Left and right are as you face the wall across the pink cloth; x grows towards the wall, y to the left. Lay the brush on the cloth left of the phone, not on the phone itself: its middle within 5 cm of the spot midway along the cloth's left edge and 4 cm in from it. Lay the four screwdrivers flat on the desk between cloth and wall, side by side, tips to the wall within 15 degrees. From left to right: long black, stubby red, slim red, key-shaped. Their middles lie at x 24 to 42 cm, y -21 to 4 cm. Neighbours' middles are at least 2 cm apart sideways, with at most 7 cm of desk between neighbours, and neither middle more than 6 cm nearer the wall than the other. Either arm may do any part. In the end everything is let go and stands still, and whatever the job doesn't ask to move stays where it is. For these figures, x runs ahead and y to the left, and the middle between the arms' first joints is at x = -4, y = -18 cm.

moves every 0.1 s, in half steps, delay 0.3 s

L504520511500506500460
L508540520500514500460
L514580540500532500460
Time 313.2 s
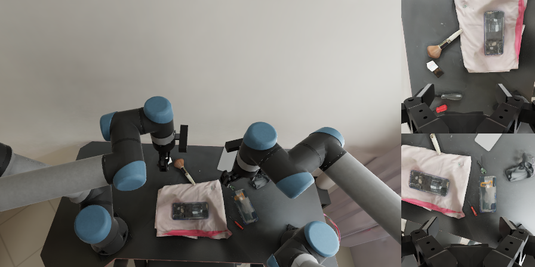C555 R536689330498600500595502530085 L471691352498600500500500400085

L516602550500546500476
L517626563498564500491
L519628563498572500500
L519632565498578502500
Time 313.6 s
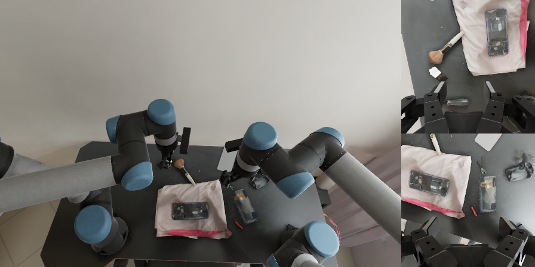C555 R536689330498600500595502530085 L473702358499600501483501402044

L519630563500576502500
L518624559500566502500
L515616554500556500500
L510586541498536500500
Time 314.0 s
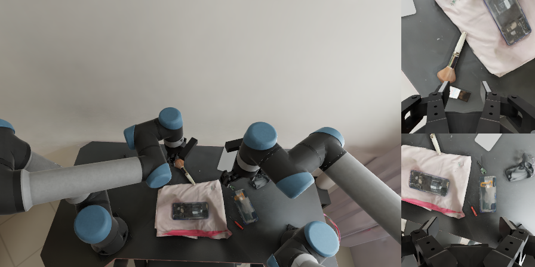C555 R536689330498600500595502530085 L478725370500600500440500420044

L504562529498522502500
L499530512498506502500
L497516503
L497504497
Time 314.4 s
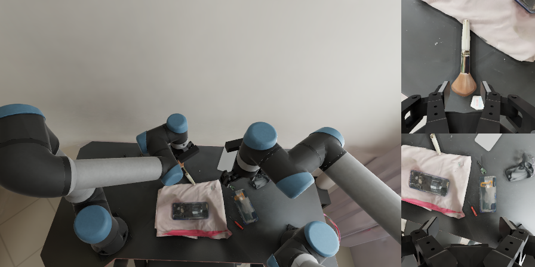C555 R536689330498600500595502530085 L480741378500600500421500439044

L497502497
L496502499
L496502499
hold
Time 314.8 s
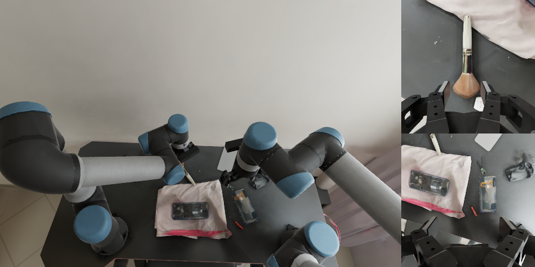C555 R536689330498600500595502530085 L480743378500600500420500440044

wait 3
L506516491
L512530482
L521556470
L524570466
L518570475
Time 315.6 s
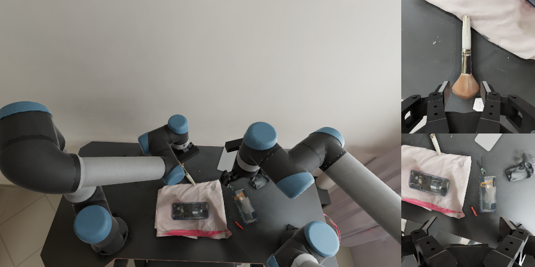C555 R536689330498600500595502530085 L481746377500600500420500440044

L509558488
L503538497
L500528498
L500512498
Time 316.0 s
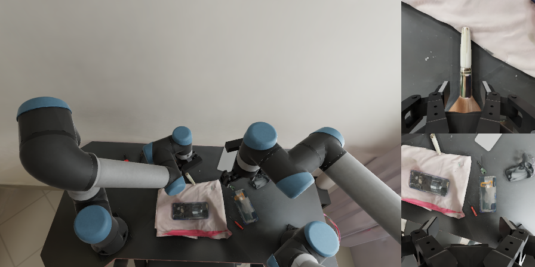C555 R536689330498600500595502530085 L484757373500600500420500440044

L500506498
hold
hold
hold
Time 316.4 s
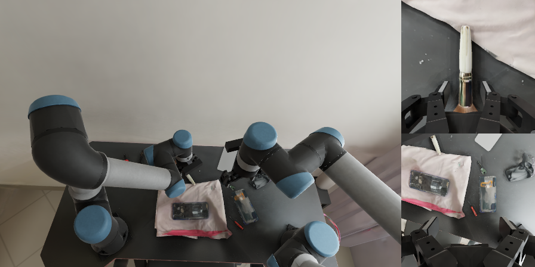C555 R536689330498600500595502530085 L484760373500600500420500440044

L500500500502502500460
L500500500502502500460
L500500500500500500460
L500498500500500500472
L500482500500500500482
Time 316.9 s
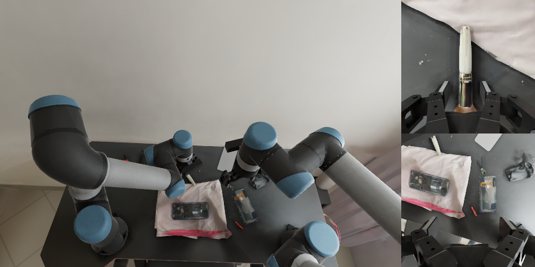C555 R536689330498600500595502530085 L484760372500600500420500440027

L500466502500500500482
L500444502500500500482
L502434502
L502440500
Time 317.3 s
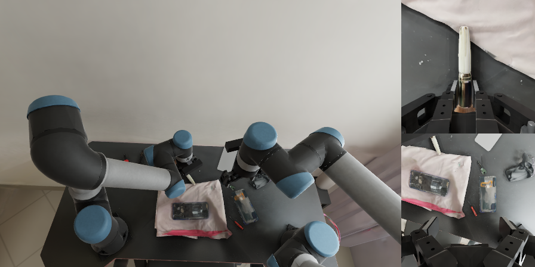C555 R536689330498600500595502530085 L484758372500600500420499440018

L502454500
L502476500
L503488503
L503498503
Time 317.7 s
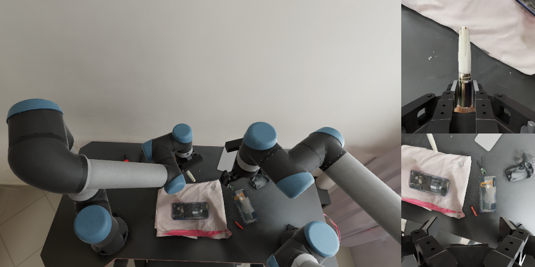C555 R536689330498600500595502530085 L484748372499600500420499440018

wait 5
L492498482500504500490
L484500462500510500490
L468500428500524500490
L459502405500536500490
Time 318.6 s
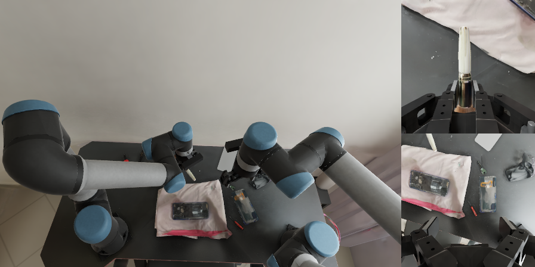C555 R536689330498600500595502530085 L484747372500600500420500441018

L449500385500550500490
L446500380500558500490
L444502378500560500490
L445504376500558500490
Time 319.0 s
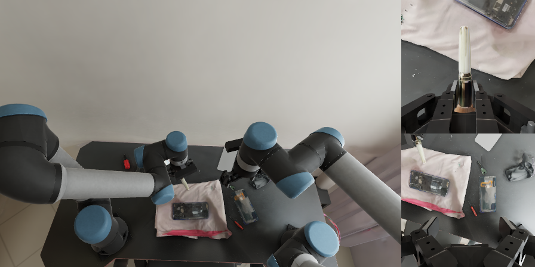C555 R536689330498600500595502530085 L477747356500600500409500458018

L450520387500542500490
L454536398500528500490
L470550438500512500490
L486552470
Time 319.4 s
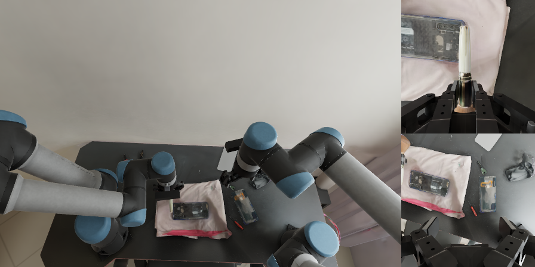C555 R536689330498600500595502530085 L468747334500600500400500492018

L497540497
L496530499
L496514499
L496508499
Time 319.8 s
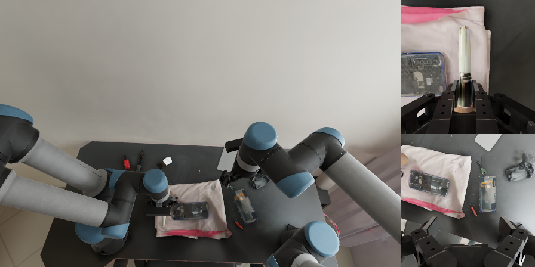C555 R536689330498600500595502530085 L464756326500600500400500498018

hold
hold
hold
hold
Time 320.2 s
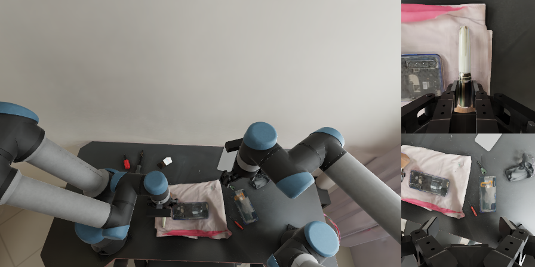C555 R536689330498600500595502530085 L464758326500600500400500498018

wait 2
L500500500500500500514
L500500500500500500513
L500478500500500500513
L500456500500500500506
L487424514
L473410529
